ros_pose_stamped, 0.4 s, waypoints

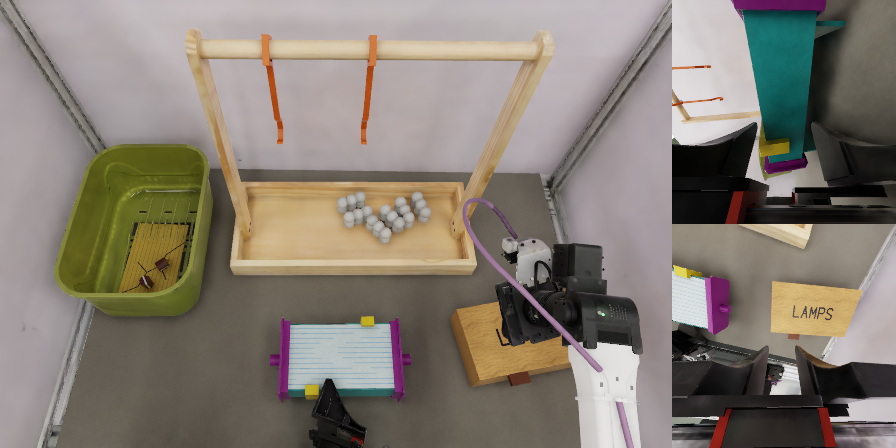R 272 -322 251, 41 10 -91, 27 -96 1, 43. L 186 0 71, 94 -32 -15, -16 1 -99, 87. Camera 4 -2 1050, 50 0 -86, 1 -100 1
right_pose: {position: {x: 0.2716, y: -0.3220, z: 0.2507}, orientation: {x: -0.968, y: -0.133, z: -0.213, w: 0.025}}
right_gripper: {position: 0.0433}
left_pose: {position: {x: 0.1857, y: 0.0000, z: 0.0712}, orientation: {x: -0.456, y: 0.607, z: -0.537, w: 0.367}}
left_gripper: {position: 0.0873}

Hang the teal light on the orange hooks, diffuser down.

right_pose: {position: {x: 0.2717, y: -0.3221, z: 0.2505}, orientation: {x: -0.968, y: -0.133, z: -0.213, w: 0.025}}
right_gripper: {position: 0.0443}
left_pose: {position: {x: 0.2313, y: -0.0182, z: 0.0754}, orientation: {x: -0.448, y: 0.612, z: -0.542, w: 0.363}}
left_gripper: {position: 0.0877}
